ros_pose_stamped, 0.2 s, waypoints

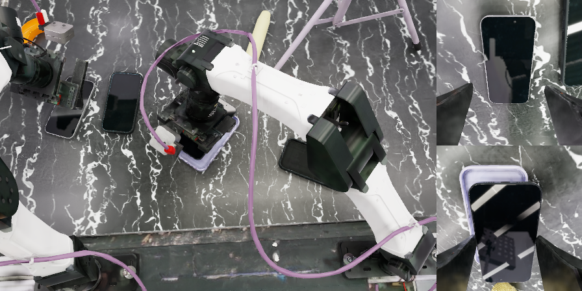R 284 61 47, -28 22 -93, 63 78 0, 72. L 370 366 64, 33 -13 -94, -33 -94 1, 89. Camera -5 35 798, 32 -1 -95, -5 -100 -1
right_pose: {position: {x: 0.2842, y: 0.0614, z: 0.0469}, orientation: {x: -0.329, y: -0.927, z: -0.059, w: 0.171}}
right_gripper: {position: 0.0715}
left_pose: {position: {x: 0.3699, y: 0.3664, z: 0.0637}, orientation: {x: 0.970, y: -0.165, z: 0.175, w: 0.037}}
left_gripper: {position: 0.0894}

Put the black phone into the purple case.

right_pose: {position: {x: 0.2722, y: 0.0585, z: 0.0418}, orientation: {x: -0.331, y: -0.926, z: -0.057, w: 0.172}}
right_gripper: {position: 0.0311}
left_gripper: {position: 0.0902}
